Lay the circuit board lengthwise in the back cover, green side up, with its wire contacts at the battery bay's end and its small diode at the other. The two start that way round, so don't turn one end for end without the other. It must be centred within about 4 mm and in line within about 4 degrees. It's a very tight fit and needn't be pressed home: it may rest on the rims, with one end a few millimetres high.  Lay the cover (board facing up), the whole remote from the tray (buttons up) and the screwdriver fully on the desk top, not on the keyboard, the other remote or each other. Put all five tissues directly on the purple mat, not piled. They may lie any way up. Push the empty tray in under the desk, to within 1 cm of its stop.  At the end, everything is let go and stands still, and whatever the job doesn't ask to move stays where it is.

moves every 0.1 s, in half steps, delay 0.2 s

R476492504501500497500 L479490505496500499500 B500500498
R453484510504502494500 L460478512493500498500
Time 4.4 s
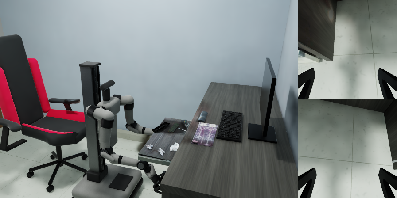C520 R531807614569563465471481406089e420758661 L574811747574566488467520408089e459759776

R430488512506502494500 L442478521493502498500
R417496512506502498500 L436482529493500498500
R419496516506502498500 L434482523491502499500
R425488516507502495500 L433482522489502500500
R425488516507502495500 L433480522491502499500e426508520
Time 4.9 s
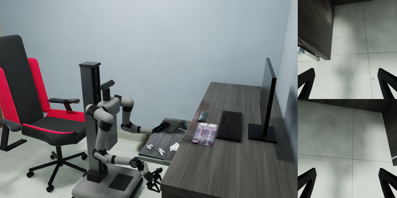C520 R519802616572560466468485406089e407761663 L563804749576562482466515407089e447762781

R423492517507502495500e427508539 L433480522491502499500
R448500514e452506532 L455490512
R448498516506502498500 L458486513494500500500
R438486516504502494500 L450472514491500499500
R428480517506502494500 L439468520490502497500
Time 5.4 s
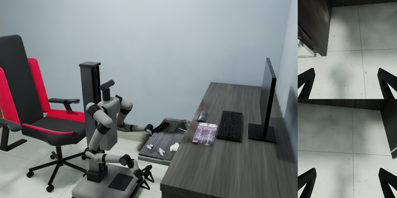C520 R504798619574558467466490406089e391763670 L549799753577559476465508407089e430763786

R448500516508500497500 L455490512
R442474516505500496500 L453464512494502500500
R421446517506500492500 L446426515490502497500e497420647
R424422519506500494500e376380385 L454400514494500496500e564324732
R441418519504500499500 L466404517496508501500e586280724
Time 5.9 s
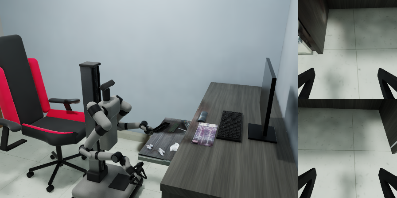C520 R489790621577555468464497407089e379759674 L537790756578555470464501407089e419759791

R471434513e446324354 L477420508501504502500e560332625
R488466513e483388428 L486452496505500502500e527406541
R490450512502496506500 L491442493499504503500
R491454505 L498446501503498501500
R500418506 L512416504501504496500
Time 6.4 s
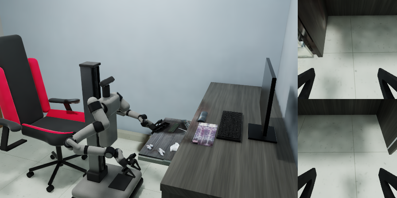C520 R480776623578554469463499407089e362733652 L531775758577555467462498407089e426733818

R498444507e500438500 L497440499501496502500
R501418502 L510416505501502496500
R500442506 L500442500500498500500
R501462502 L503456501506494498500
R500440506e498446507 L502440499498498501500
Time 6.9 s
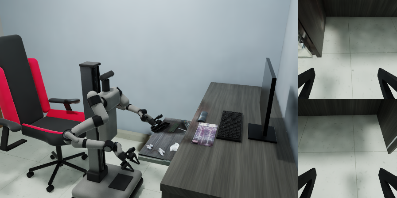C520 R479763623578554470464500407089e361719651 L531762758577554466461498408089e427719820

R499440496e498452513 L506436504502496499500
R503412501 L517408507502504493500
R499442504 L496444499501496502500
R501418497499498498500 L508416504501504496500
R500442506500500500500e498454518 L499440498498498501500
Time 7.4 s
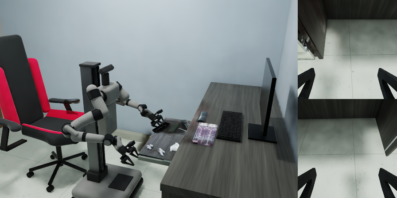C520 R479751623578554470464500407089e361707651 L531750758577554467462498408089e426707820

R501464502 L506456500506496498500
R500442511 L500446500498498501500
R500442500 L506436506501496497500
R501418502 L515412505502502493500
R496442508e498448518 L495444498503496501500
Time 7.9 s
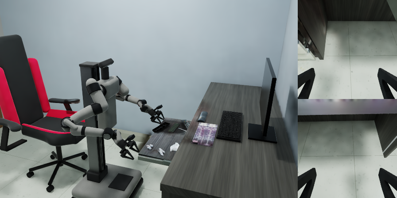C520 R480737623579554469464499407089e361694651 L532736758578553467462499408089e426694820

R502416499499498498500 L510416503501502497500
R501440508502502499500 L502438499500498500500
R504460505 L504454501508494497500
R499442509 L500444500498498501500
R499438496e500450513 L506434504500496500500
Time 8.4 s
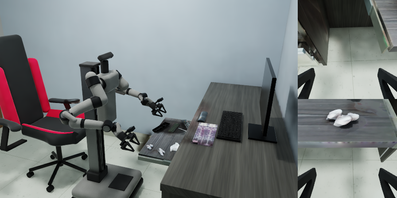C520 R480726623579554470464499407089e361681649 L531726758577554467461499408089e428682821

R502414495499496498500 L519406506500502494500
R499444509503500501500 L497444497501496502500
R505418502499494498500 L512418504501502496500
R501440508502500499500 L504440499500498500500
R504462505 L505456502506496498500
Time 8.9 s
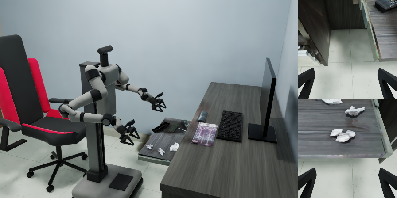C520 R479713623578554469464500407089e362670650 L531714758577554467462498408089e427671820

R501444508 L502444499498500501500
R501442496e502460516 L506442504502496499500
R503422497497498499500 L514418503502502495500
R500448511503502501500 L499444498501496502500
R503436503 L507434502505496496500
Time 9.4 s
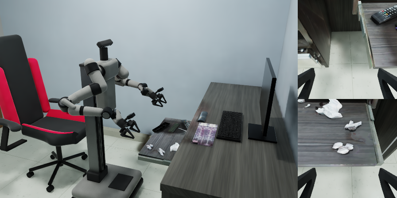C520 R479701623578555470464501407089e362658650 L531702757576555467462497408089e427660819

R502434506 L501436497
R502446499 L506446504
R499472504 L504468505
R499488504e498488494 L503486503e506488504
R499494503e497494491 L503494503e510494509
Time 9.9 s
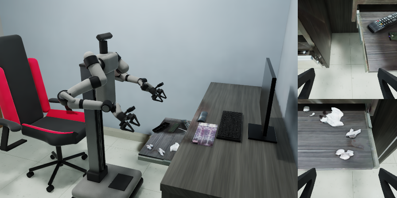C520 R480691623578554469464499407089e362649651 L532691757578554468463499407089e426651818

Re497496491 L503498503e508496510
Re497496491 L503498503e508498510
Re499498490 L503498503e508498510
Re499496490 L503496503e508496510
Re498496488 L503498501e508496510
Re498496488 Le508496510
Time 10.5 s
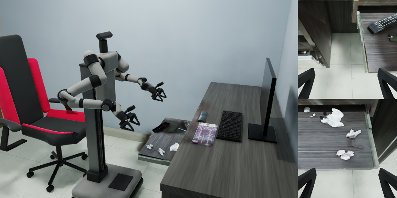C520 R480690623578554469463499407089e362648651 L532690757578554469463499407089e426650817

Re498496488 Le506496511
Re498496488 Le506496511
Re498496488 Le506496511
B505500500
B510500500
B515500500
B518501500
B518501500
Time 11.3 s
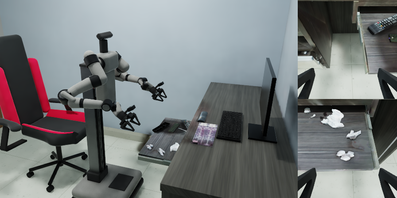C520 R481690623578554469463499407089e363648651 L533690757578554469463500407089e427650817

B518501500
B518501499
B518501499
B518501500
B518501500
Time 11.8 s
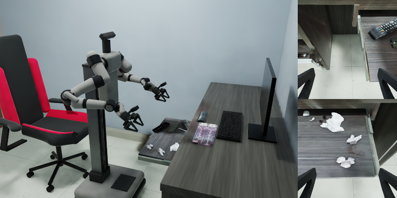C520 R487690621578554469463499407089e369648649 L539690754578554469463500407089e433650815

B518502499
B518502499
B518502500
B519502500
B519502499
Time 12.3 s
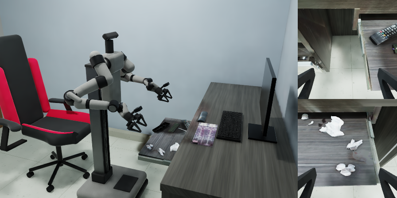C520 R492690619578554469463499407089e374648647 L544690753578554469463500407089e438650813

B519502499
B518502499
B518502499
B518502499
B518502500
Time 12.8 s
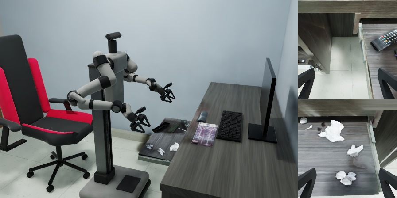C520 R498690617578554469463499407089e380648645 L550690751578554469463500407089e444650811

B518502500
B518502499
B518502499
B518502499
B519502500
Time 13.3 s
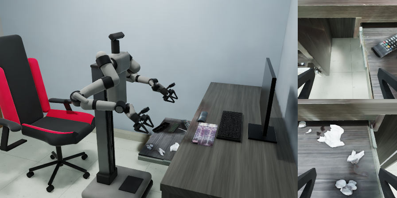C520 R503690615578554469463499407089e385648644 L555690749578554469463500407089e450650809

B519502500
B519502499
B518502499
B518502499
B518502499
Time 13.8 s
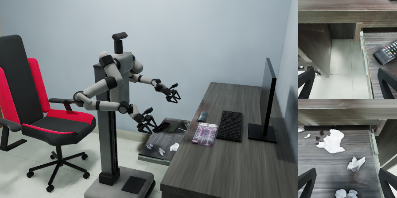C520 R509690613578554469463499407089e391648642 L562690747578554469463500407089e456650807

B518502500
B518502500
B518502500
B518502499
B518502499
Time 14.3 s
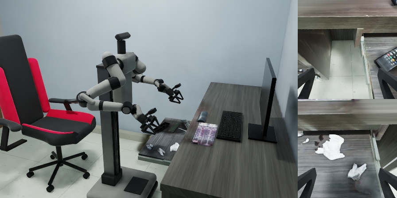C520 R514690611578554468463499407089e396648640 L567690745578554468463500407089e461650805

B518502499
B518502499
B514502500
B509502500
hold
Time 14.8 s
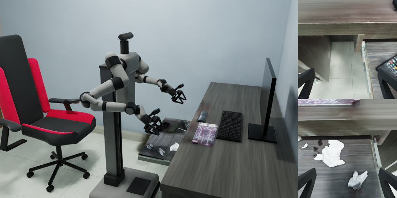C520 R520690610578554468463499407089e401648638 L572690743578554468463500407089e466650804

hold
hold
hold
L498502490501508502477
L498508482501516502477
